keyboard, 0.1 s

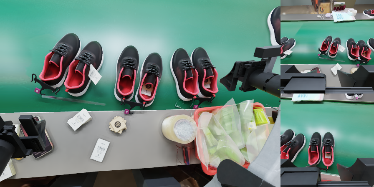R 429 489 157, -12 80 59, 98 1 18, 74. L -221 421 -7, -4 65 76, 100 2 3, 74. Camera 661, 15 97 19, 99 -16 0

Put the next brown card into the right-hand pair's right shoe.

R> f1
